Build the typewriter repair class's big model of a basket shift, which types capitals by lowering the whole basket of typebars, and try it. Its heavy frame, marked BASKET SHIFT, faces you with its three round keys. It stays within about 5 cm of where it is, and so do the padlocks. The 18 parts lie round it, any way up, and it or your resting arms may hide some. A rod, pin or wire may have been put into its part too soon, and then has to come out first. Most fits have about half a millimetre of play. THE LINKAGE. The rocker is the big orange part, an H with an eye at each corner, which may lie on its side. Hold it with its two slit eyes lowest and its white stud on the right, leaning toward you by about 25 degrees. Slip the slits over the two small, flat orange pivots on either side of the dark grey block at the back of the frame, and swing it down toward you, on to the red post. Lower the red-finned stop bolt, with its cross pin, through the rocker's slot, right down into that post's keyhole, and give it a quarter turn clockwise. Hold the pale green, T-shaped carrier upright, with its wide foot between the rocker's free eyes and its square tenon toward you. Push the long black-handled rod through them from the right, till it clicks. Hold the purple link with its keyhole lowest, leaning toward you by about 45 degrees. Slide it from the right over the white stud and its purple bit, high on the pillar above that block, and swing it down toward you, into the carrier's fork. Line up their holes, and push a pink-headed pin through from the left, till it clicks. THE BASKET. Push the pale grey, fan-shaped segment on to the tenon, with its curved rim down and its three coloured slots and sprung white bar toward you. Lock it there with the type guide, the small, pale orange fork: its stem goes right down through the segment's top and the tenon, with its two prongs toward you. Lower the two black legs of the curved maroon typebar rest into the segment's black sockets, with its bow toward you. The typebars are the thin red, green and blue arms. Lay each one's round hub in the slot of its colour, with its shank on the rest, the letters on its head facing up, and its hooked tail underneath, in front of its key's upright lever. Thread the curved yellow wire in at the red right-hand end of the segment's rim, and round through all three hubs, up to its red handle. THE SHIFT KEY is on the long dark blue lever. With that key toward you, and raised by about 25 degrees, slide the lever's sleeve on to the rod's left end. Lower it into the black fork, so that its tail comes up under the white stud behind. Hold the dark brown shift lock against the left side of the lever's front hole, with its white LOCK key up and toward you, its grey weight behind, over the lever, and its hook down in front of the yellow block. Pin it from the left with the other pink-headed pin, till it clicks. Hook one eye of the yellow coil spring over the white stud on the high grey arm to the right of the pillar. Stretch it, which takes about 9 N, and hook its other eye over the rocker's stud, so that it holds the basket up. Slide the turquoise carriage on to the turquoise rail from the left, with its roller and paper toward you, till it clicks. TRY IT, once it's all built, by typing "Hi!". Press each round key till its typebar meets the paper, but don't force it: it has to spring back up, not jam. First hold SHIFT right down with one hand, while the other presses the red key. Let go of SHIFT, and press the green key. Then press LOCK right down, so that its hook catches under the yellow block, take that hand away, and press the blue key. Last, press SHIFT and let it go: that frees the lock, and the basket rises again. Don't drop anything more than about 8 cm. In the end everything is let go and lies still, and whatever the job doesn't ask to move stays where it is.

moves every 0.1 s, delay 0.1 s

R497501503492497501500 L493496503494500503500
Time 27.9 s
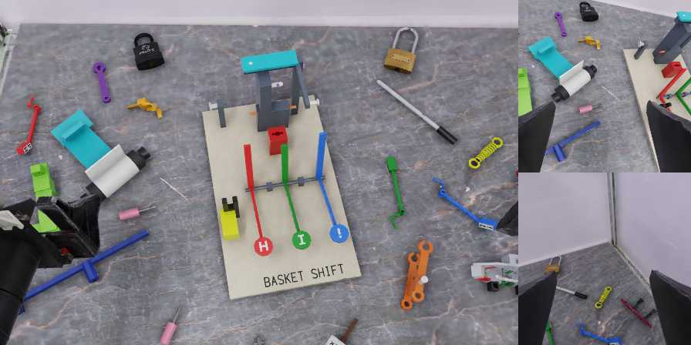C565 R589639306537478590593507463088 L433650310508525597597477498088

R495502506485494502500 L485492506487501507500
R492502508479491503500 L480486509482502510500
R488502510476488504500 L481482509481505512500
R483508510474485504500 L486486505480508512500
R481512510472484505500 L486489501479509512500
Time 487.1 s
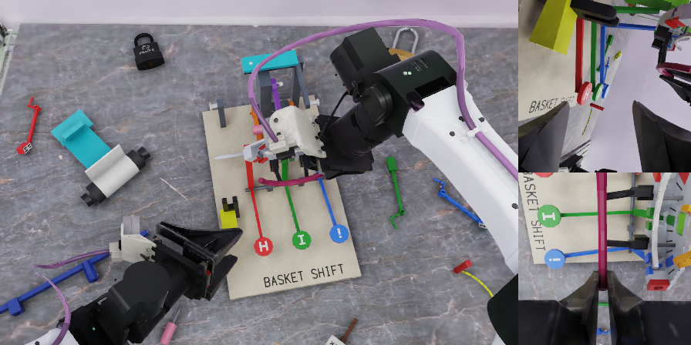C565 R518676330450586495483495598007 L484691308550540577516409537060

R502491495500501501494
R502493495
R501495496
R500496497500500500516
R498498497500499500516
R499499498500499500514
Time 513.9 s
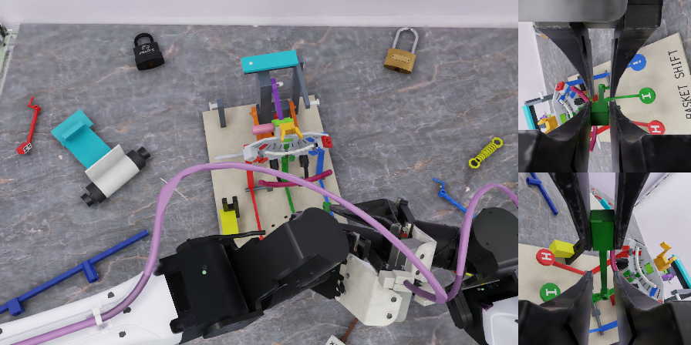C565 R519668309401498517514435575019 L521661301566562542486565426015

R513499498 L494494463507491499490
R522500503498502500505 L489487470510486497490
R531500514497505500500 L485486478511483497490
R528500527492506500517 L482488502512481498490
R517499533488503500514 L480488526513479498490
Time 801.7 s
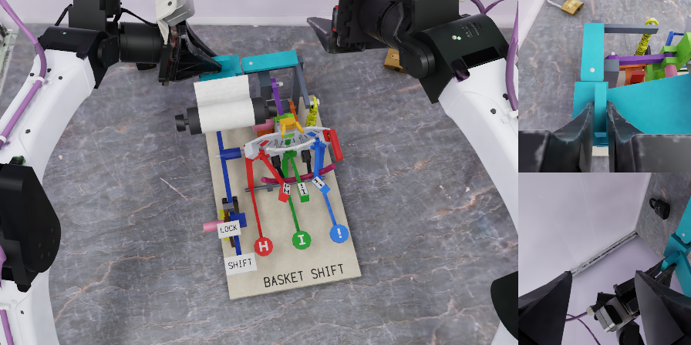C565 R516636378468551580496583445059 L480665373595528517518497402010

L505497501
L505497502
L506497502
L506497502
L507497502
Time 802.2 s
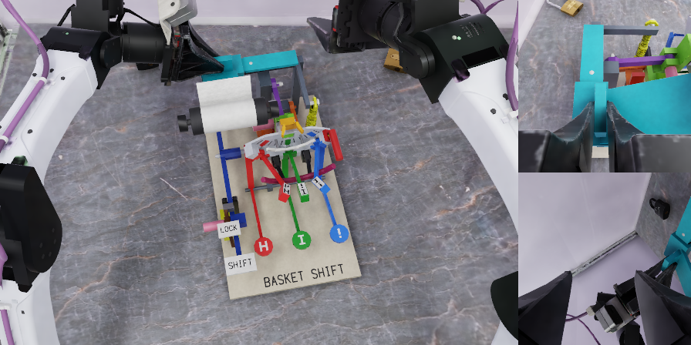C565 R516636378468551580496583445059 L481665373595528517518498402010

L508497502
L508497502
L508496501
L508496501
L508495501502502499491
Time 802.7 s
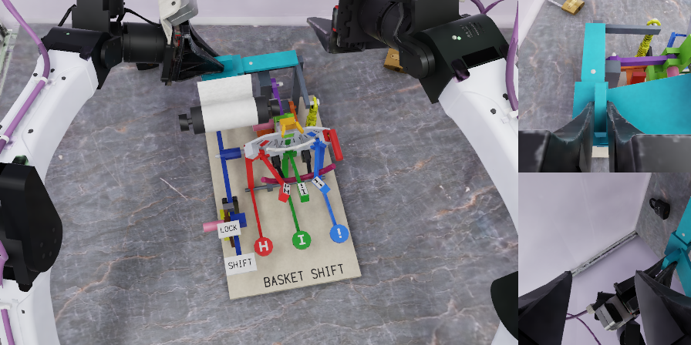C565 R516636378468551580496583445059 L481665373594528517519497402010

L508496501502502499491
L508496501503502499491
L507496501503502499491
L507496501503502499491
L500494501503500499491
L493492502503500499491
L489491502502499499491
L487491502502499499491
L486491502
L487492500
L491493498503501499491
L493494497503502499491
L495495497503502499491
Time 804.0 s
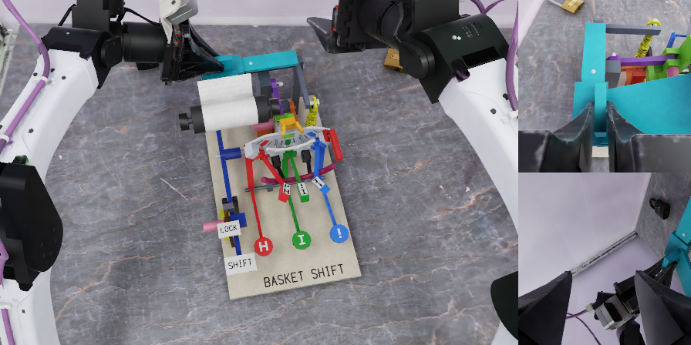C565 R516636378468551580496583445059 L481665373594528517519497402010

L498496497502502499491
L499496497
L499497498
L498497498
L498497498
L498497498
L498497498
L498497498
L498497498
L498497498
L498496498
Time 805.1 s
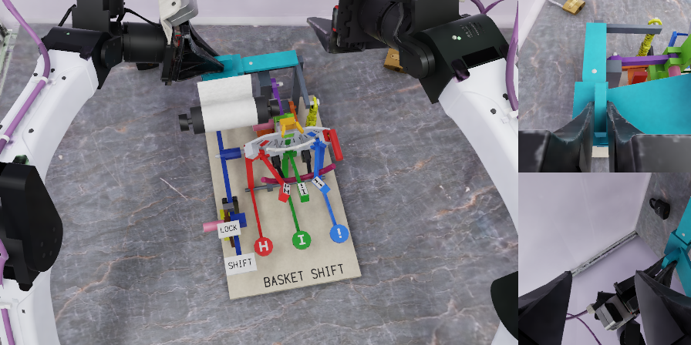C565 R516636378468551580496583445059 L481666374594528517519498402010

L498496497
L499495498
L499495498
L499495498
L499495498
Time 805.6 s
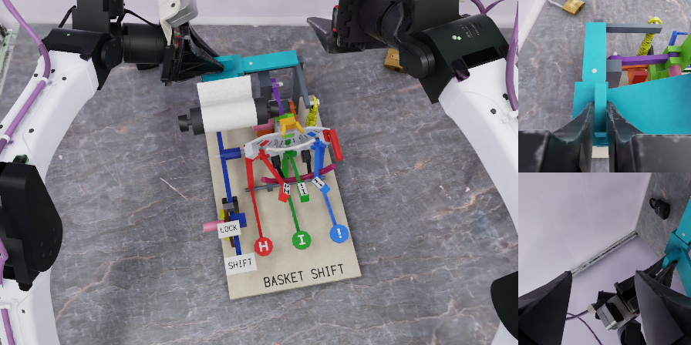C565 R516636378468551580496583445059 L481666373595528517518498402010

L499496498
L499496498
L500496498
L500496498
L500497498
L499497499
L499497499
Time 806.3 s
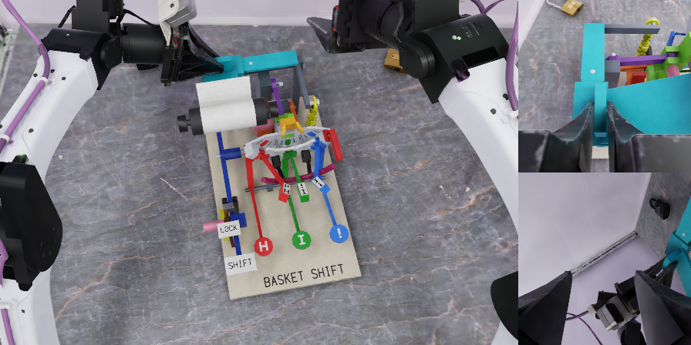C565 R516636378468551580496583445059 L481665373595527516517498402010

L500497500
L500498500
hold
hold
L499501502
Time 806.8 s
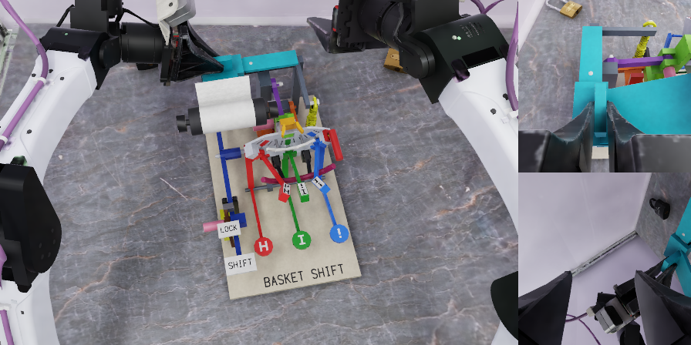C565 R516636378468551580496583445059 L481664373595527516517498401010

L499502502
L499502502
L500501502
L500500502
L500500502
L499500502
L499500502
L499500503
L500500502
L500500502
L500499503
L499499503
L500500503
L500502502
L500504501
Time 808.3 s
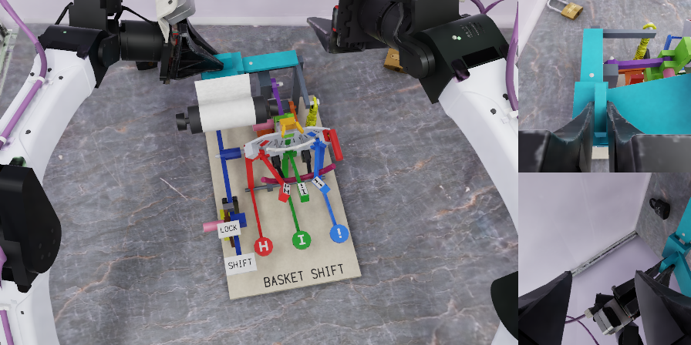C565 R516636378468551580496583445059 L481663373595527516517499402010

L500503501
L500503501
L500503501
L500503501
L500503500
L500503500
L500503500
L500503500
L500503500
L500502500
L500502500
L500502500
L500503500
L500503500
L500502500
L500502500
L500503500
L501503500
L500503500
L500503500
L500503500
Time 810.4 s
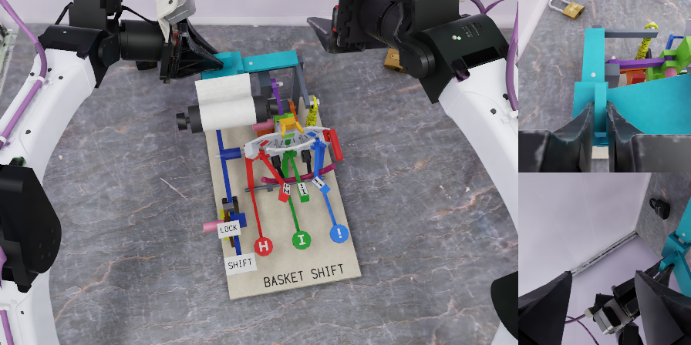C565 R516636378468551580496583445059 L481663373595527517518499402010

L500503500
L500503500
L500502500
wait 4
L501500500
hold
L502500500
hold
L502500500
L503500500
L504500501
L505500501
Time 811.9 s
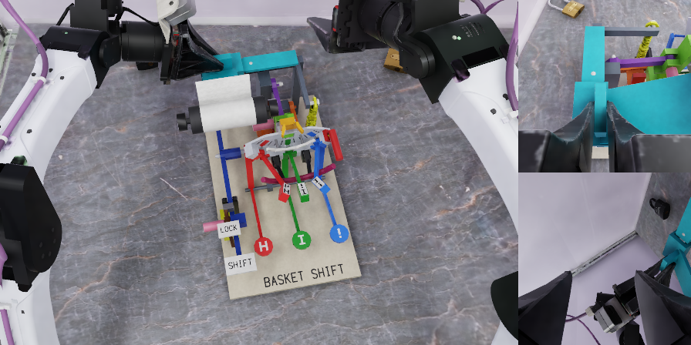C565 R516636378468551580496583445059 L481664373595527517518499402010

L507500501
L508499501
L508498501
L508498501
L508498501
